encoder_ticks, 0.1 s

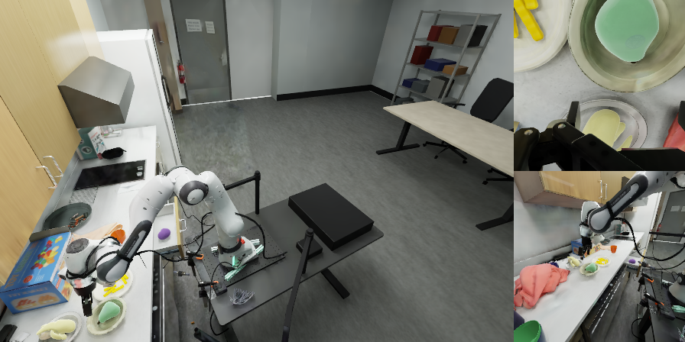R joints 2 17 5 -111 -2 141 7, 667 72 309, 23 3 -97, -2 100 2, 88. Camera 318 881 1377, -40 -71 -58, -87 49 0
2067,2239,2101,781,2022,3655,2123,88

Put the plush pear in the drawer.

2046,2216,2127,784,2035,3562,1975,88
